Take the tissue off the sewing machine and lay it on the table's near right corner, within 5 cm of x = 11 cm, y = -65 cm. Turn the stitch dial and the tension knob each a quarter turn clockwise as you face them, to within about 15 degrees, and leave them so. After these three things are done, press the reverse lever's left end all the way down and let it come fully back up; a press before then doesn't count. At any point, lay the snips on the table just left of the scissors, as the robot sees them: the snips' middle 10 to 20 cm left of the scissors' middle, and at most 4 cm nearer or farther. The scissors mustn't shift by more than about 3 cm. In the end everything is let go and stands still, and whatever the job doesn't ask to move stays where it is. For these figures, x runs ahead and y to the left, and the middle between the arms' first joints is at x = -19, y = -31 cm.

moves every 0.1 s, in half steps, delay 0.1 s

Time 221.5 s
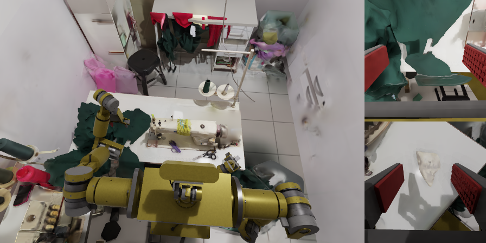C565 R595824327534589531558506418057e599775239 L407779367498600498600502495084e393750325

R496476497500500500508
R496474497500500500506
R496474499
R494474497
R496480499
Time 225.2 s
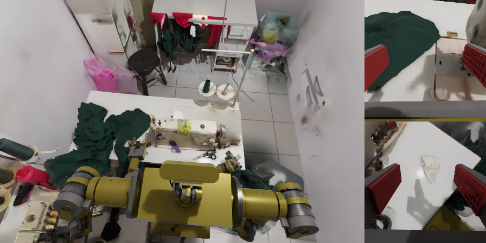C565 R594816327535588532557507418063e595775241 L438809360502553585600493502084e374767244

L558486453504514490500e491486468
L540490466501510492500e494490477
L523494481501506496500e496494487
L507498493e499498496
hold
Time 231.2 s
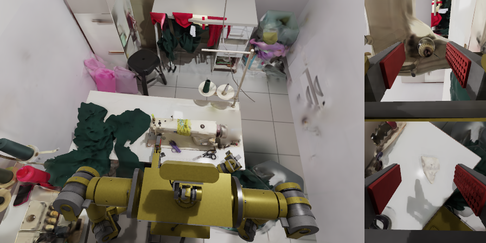C565 R594816327535588532557507418063e595775241 L467800357507500600500600500051e399771236

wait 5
L505500497499502496500e497498493
L515504484495508483500e497492479
L525506470491512468500e496484463
L528508462488512464500e497480455
L529510460486512463500e497478455
L524510463487510470500e498480461
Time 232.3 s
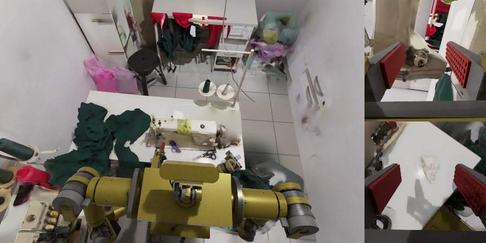C565 R594816327535588532557507418063e595775241 L473801351517505598524597491051e399768230

L512506476491504482500e500488476
L504502490497502493500e499496492
hold
hold
hold
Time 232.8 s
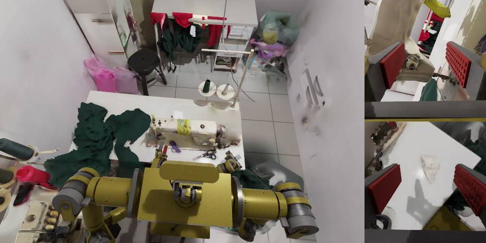C565 R594816327535588532557507418063e595775241 L476802347521508597534593485051e398765225

hold
L502502500498500498500e500500500
L504510503494502489500e491502505
L510520504487508478500e478504513
L514530502483510469500e467506519
L516536501478510462500e461506526
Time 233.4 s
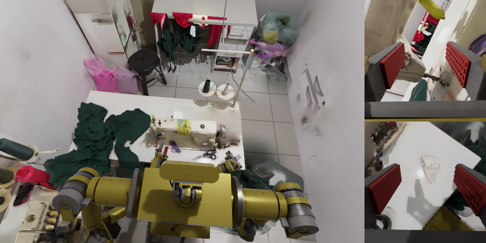C565 R594816327535588532557507418063e595775241 L477806347526512596545586477051e395766226

L518538499472512457500e455504529
L519538495469514455500e450502533
L522540491465514454500e448502534
L520538487463510456500e450500537
L519534483460508459500e452498537
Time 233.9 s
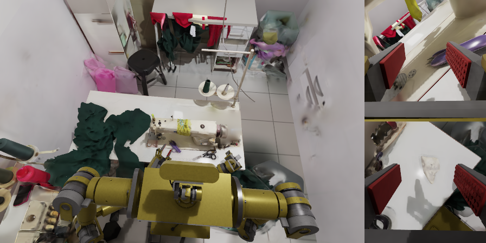C565 R594816327535588532557507418063e595775241 L482817345544525586571549450051e383767234

L517528480462508461500e454496535
L513524480465506466500e460494532
L511520482472506475500e467494527
L506512487479504482500e476496521
L503506492487502490500e486496512
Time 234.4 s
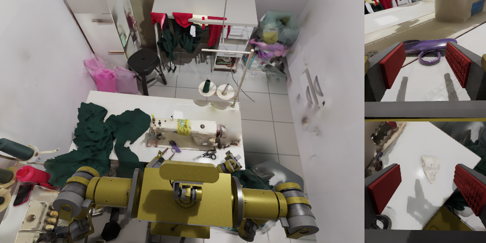C565 R594816327535588532557507418063e595775241 L486824340558535573577506436051e372766243

L503502496495500495500e495500503
hold
hold
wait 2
L508510511e515508506
L527528535500494500500e546524517
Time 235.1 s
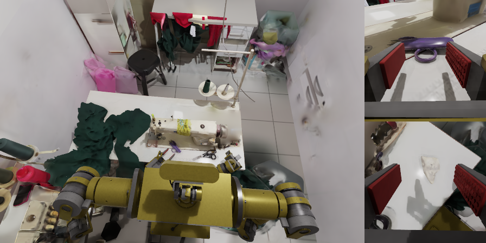C565 R594816327535588532557507418063e595775241 L487825339560536571576500436051e372766244

L534528540500492500500e556528519
L517514521e527514510
L505500505
hold
hold
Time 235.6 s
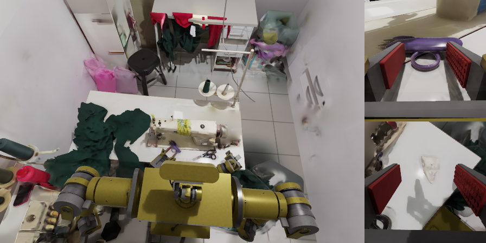C565 R594816327535588532557507418063e595775241 L491829345557536574579500439051e379769247

hold
L500500498500500500495
L500500500500500500495
L500500500500500500492
L500500500500500500492
L500500500500500500492
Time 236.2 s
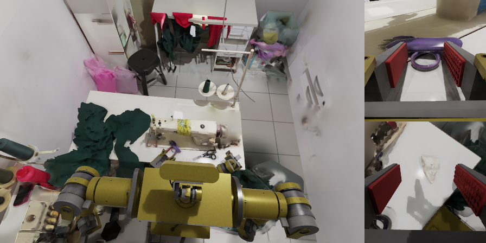C565 R594816327535588532557507418063e595775241 L491829345557536574579500439042e379769247

L500500500500500500492
L500500500500500500492
L500500500500500500492
L500500500500500500492
L500500500500500500492
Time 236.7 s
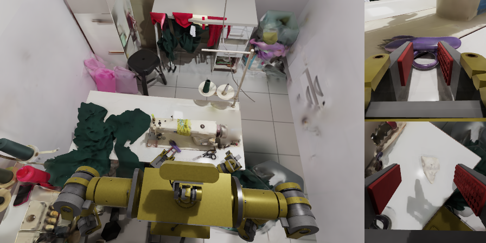C565 R594816327535588532557507418063e595775241 L491829345557536574579500439030e379769247

L500500500500500500495
L500500500500500500495
L497490495500500500506
L493478493
L493474493
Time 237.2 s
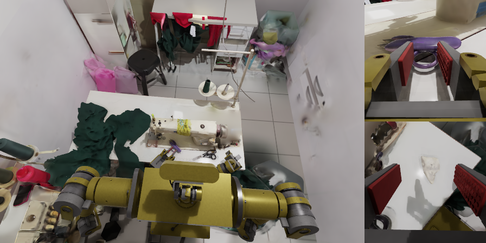C565 R594816327535588532557507418063e595775241 L492827345558536574579500438029e379769246

L495480493
L497490495
hold
hold
hold
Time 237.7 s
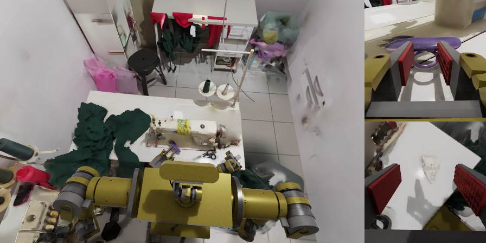C565 R594816327535588532557507418063e595775241 L491823344558536573579500438029e378768243

L509498497e501504508
L529494486500498498500e504510525
L544494468501496496500e508514540
L545500457500498498500e509516546
L538504451500500502500e509512542
L521504467e508508528
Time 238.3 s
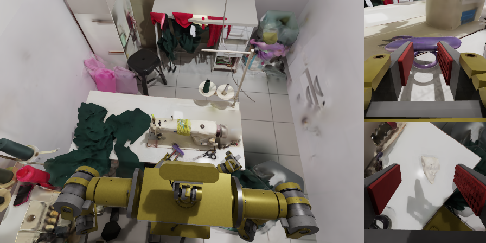C565 R594816327535588532557507418063e595775241 L498823337555535575581499441029e379770249

L508502485e504504511
hold
hold
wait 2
L500512500500500502490
L502524500
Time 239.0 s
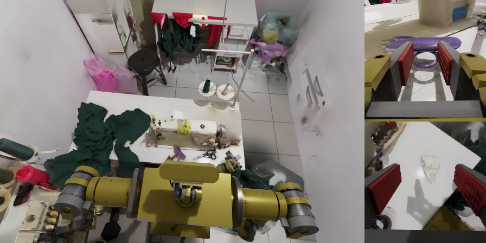C565 R594816327535588532557507418063e595775241 L500824333556536575580500440029e380771252

L500528500e518500477
L500520500e518498464
L496510501500498500519
L498502502500498500519
L500500500500500500516
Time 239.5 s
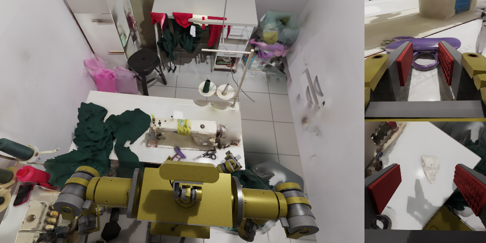C565 R594816327535588532557507418063e595775241 L500829334555536575581500441037e382771249

L500500500500500500505
hold
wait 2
L500488498
L500476498
L500474498e508490453
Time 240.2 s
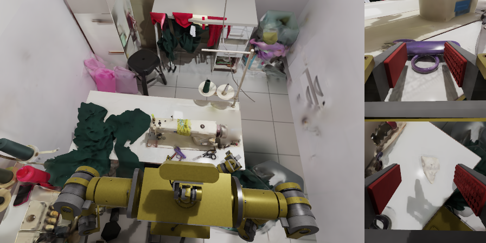C565 R594816327535588532557507418063e595775241 L500827334555536575581500441046e383771248

L500480498e512490449
L493484493
L492480489
L492476487
L492478487e503484454
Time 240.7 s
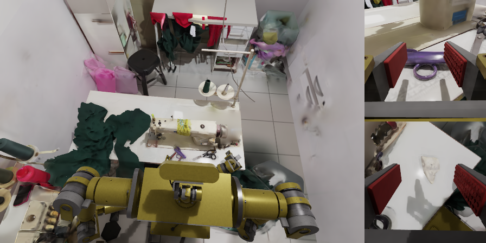C565 R594816327535588532557507418063e595775241 L499821332555536576581501441046e383769239

L492478487e506482450
L490482488
L495492493
hold
hold
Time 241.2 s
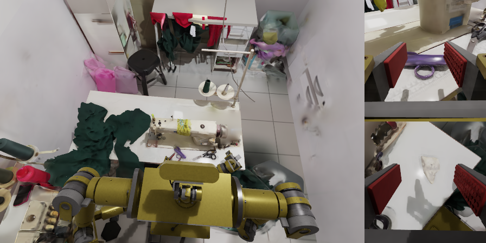C565 R594816327535588532557507418063e595775241 L498816330555536576581500441046e383766232

hold
R504500501503500496500e502500498
R515502504506502487500e509500493
R525500508514504474500e516500490
R526494512522502465500e523500483
R520486517531498460500e529500482
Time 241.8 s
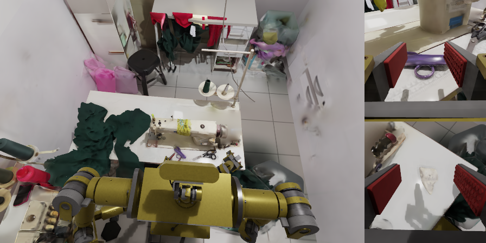C565 R598815328547579538556506418063e598775239 L498816330555536576581500441046e383766232

R501478520537490461500e534500479
R479476517539480462500e534498475
R456476511540472468500e534496475
R437480502536466475500e534496479
R432486495531466483500e529496482
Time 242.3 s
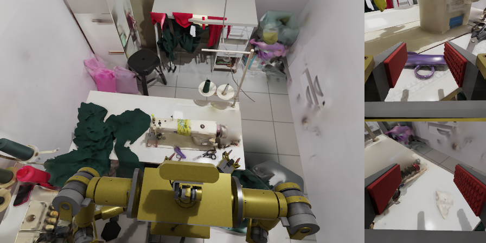C565 R593809333558541570572515432063e606775234 L498816330555536576581500441046e383766232

R439496488522472487500e520496487
R463500488511484494500e511498494
R486502496502494498500e504500499
hold
hold
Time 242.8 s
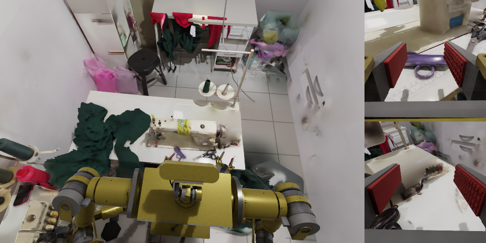C565 R582808331547526584583517448063e611774232 L498816330555536576581500441046e383766232

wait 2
R470486524509484491500e509502509
R397460563527448472500e526504526
R339456568533424457500e538506539
R365480535524440463500e531504535
R446498508508476485500e512502516
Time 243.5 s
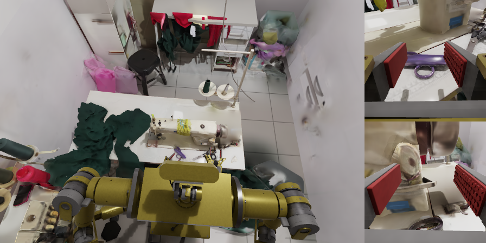C565 R558801342513504599599504487063e615775236 L498816330555536576581500441046e383766232

R494500501
hold
hold
hold
R500502522e496502514
R502504565e494506536
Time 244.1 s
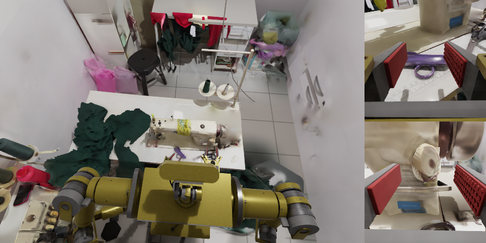C565 R554801343507501600600500493063e617775239 L498816330555536576581500441046e383766232

R505500572e494506539
R502496537e497502522
R501498508
hold
hold
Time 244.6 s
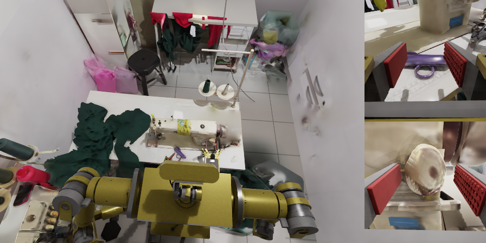C565 R555801353507500600600500493063e616776244 L498816330555536576581500441046e383766232

hold
R500500500500500500477
R500500500500500500477
R500500500500500500484
R500500500500500500494
R500500500500500500493
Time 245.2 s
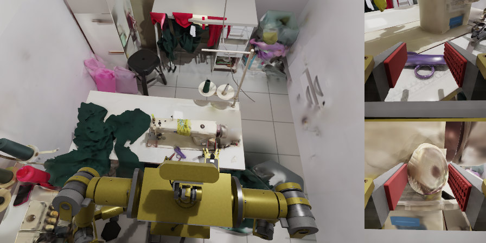C565 R554801353506501600600500494047e616776244 L498816330555536576581500441046e383766232

R500500500500500500493
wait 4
R500500500503500545490
R500500500506500590490
R500500500507500596504e490498476
R500500500507500596500e487498470
R503502496507502598490
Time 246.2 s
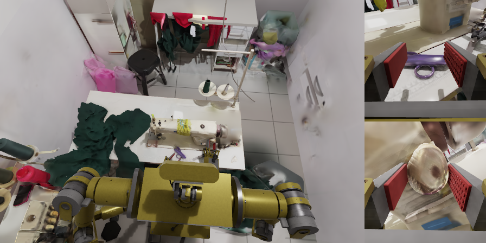C565 R554801353506500600580560495048e616776242 L498816330555536576581500441046e383766232

R500502500507500598490
R500500500507500598504
R500500500507500598500e488496472
R500500500504500553490e489496470
R505502497499502508490
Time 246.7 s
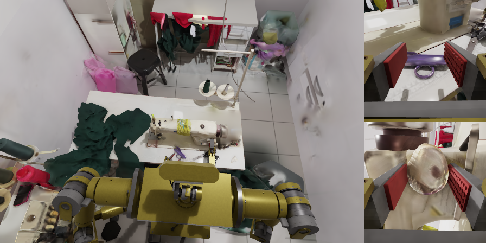C565 R554801353506500600502600500048e614776240 L498816330555536576581500441046e383766232

R500500500500500500504
hold
R500500500500500500490
R502500500500500500514
R500500500500500500509
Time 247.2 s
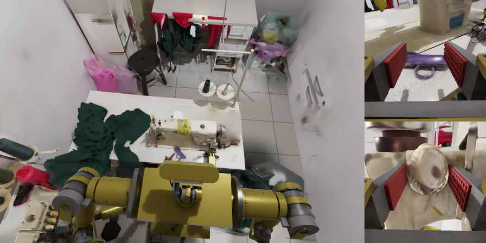C565 R554801353507500600500600500048e613776238 L498816330555536576581500441046e383766232

R500500500500500500507
hold
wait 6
R473502502492496499500e495500495
R423498500482486501500e482498487
R413492496481482505500e480498483
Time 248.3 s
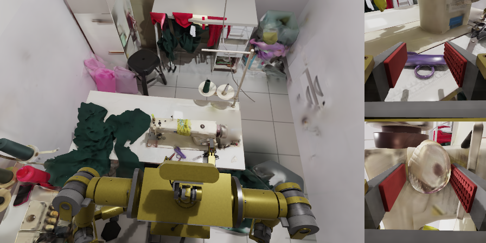C565 R553800354506502600502600498053e613775238 L498816330555536576581500441046e383766232

R401494498479480505500e474498484
R392494503477480506500e471498481
R424494496486488512500e471500489
R476492500497496506500
hold
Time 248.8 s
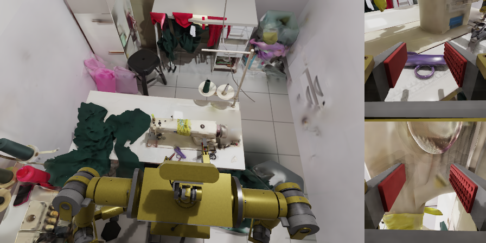C565 R541800353498511599500599489054e610775236 L498816330555536576581500441046e383766232

hold
R500518500e495502505
R500552500e491502517
R500558500e489504518
R502528502e494502511
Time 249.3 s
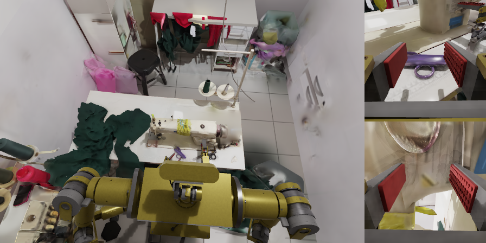C565 R541806353498510599500599490054e610776238 L498816330555536576581500441046e383766232

R502508502
R504516503
hold
R505514505
R505516507
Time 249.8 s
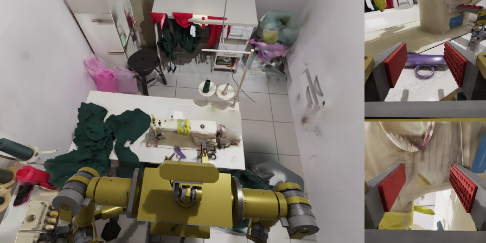C565 R540807353498509600500600491053e609776239 L498816330555536576581500441046e383766232

R502504502
R505512505
R502502502
R508512503
R502504502
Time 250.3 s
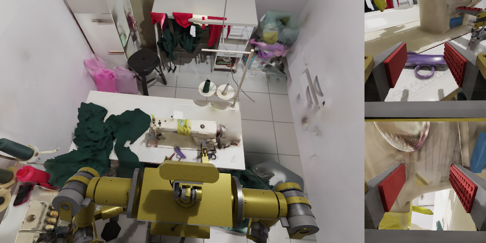C565 R540807353497510600500600490053e609776239 L498816330555536576581500441046e383766232

R511516510
R504504503
R512518516
R511512508e498500502
R503502507
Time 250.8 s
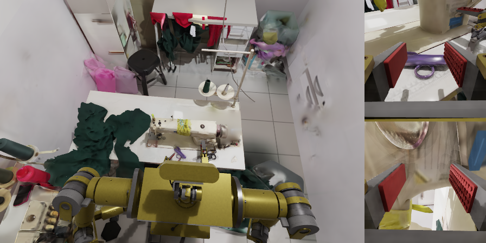C565 R540807352497510599500600490053e609776239 L498816330555536576581500441046e383766232

R511512508
R504504503
R514514514
R511512508
R505504505
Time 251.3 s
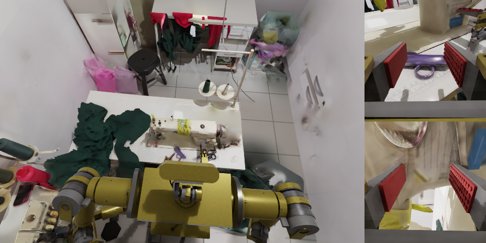C565 R539807351497510599500599490053e609776239 L498816330555536576581500441046e383766232

R521516524
R513512510e498500500
R507502509
R524514526499504496500
R526508528e499502508
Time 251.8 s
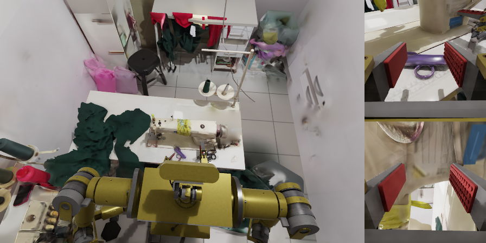C565 R539809350496512599500599488054e610776238 L498816330555536576581500441046e383766232

R510500512
hold
hold
hold
R497488495e499500496
R494460485e503496480
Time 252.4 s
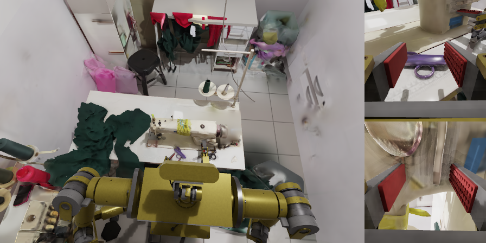C565 R542809353498512599501599488054e610776239 L498816330555536576581500441046e383766232

R494432475e508494465
R497416467e511490457
R500500500500500500500
R500500500500500500500
R506540499
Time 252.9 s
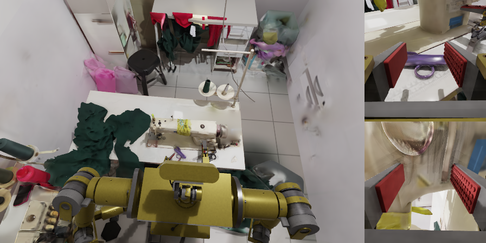C565 R542807351499514599501599486056e610775236 L498816330555536576581500441046e383766232

R502516498
R498500500
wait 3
R499490492504500501500
R497482483508500503500
R496488487e489494468
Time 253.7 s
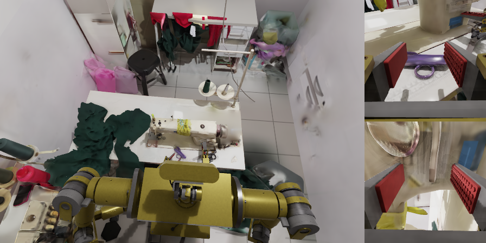C565 R542809350499513599501599487056e610775236 L498816330555536576581500441046e383766232

R497484495e485490457
R501478496
R499474496
R498474500e486490463
R498480500e482488461
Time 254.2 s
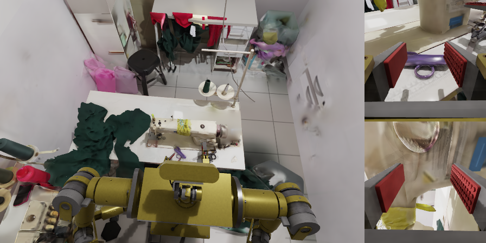C565 R541803348498511599500599489056e608774230 L498816330555536576581500441046e383766232

R501484504
R502480512
R501484508
R500496512e487496490
R501502520e485498494
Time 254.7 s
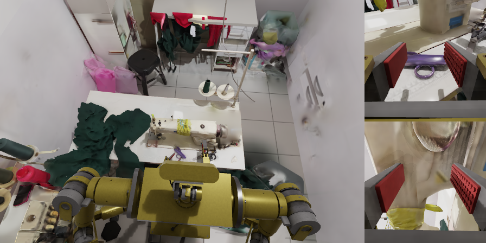C565 R541799350498511599501599489056e606772225 L498816330555536576581500441046e383766232

R503504521
R501502516
R501508508
R502514502
R500514500
